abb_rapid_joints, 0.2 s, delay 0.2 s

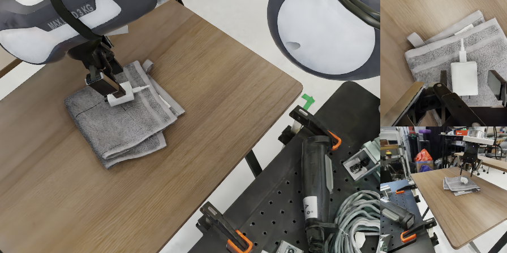R joints 4 51 10 -77 -19 107 -35, 636 95 77, -29 -23 -93, -81 57 11, 56. Camera 200 336 781, 34 -34 -88, -70 -71 0
MoveAbsJ [4.3,50.8,10.3,-77.5,-18.7,107.3,-34.8], vmax, fine, tool0;
g_MoveTo 56.2;

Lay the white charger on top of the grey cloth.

MoveAbsJ [4.1,46.1,12.0,-74.3,-17.8,98.2,-35.8], vmax, fine, tool0;
g_MoveTo 89.9;
